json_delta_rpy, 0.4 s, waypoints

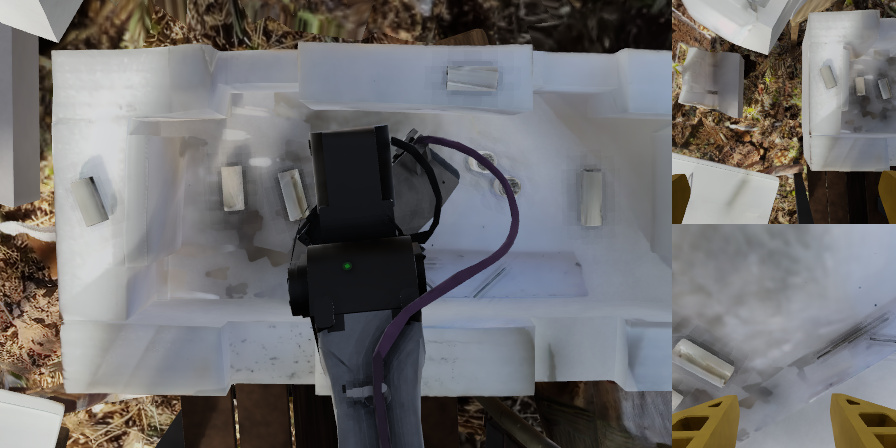R 356 -111 85, 3 1 -100, -62 -78 -2, 42. L 275 201 389, 48 2 -88, 1 -100 -1, 93. Camera 442 -113 869, -10 3 -99, 0 -100 -3

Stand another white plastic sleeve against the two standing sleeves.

{"right": {"position": {"x": 7.9, "y": 35.8, "z": -13.7}, "rotation": {"roll": -8.0, "pitch": -7.8, "yaw": 29.9}}, "left": {"position": {"x": -0.1, "y": 0.0, "z": 0.1}}}
